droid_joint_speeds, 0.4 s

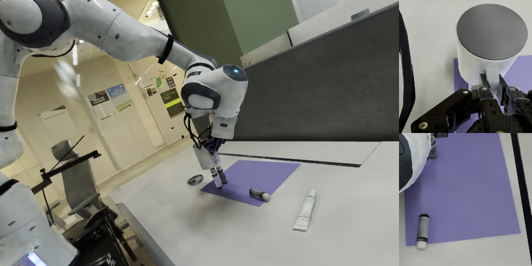R joints -25 40 10 -105 44 118 43, 586 -9 165, -2 72 -69, 100 0 -2, 15. Camera 180 -693 407, 48 86 -19, 77 -51 -39

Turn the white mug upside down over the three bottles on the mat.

[0.00, 0.00, 0.00, 0.01, -0.02, 0.00, 0.00, 1.00]
